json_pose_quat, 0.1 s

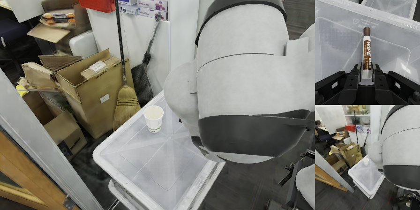R 446 -135 39, 19 -54 -82, -94 -34 0, 17. Camera 227 410 727, 44 -56 -70, -82 -58 -5
{"arm": {"position": [0.446, -0.135, 0.039], "rotation": [0.172, 0.780, -0.549, 0.245], "gripper": 0.017}}

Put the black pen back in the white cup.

{"arm": {"position": [0.459, -0.125, 0.089], "rotation": [0.145, 0.791, -0.557, 0.209], "gripper": 0.000}}
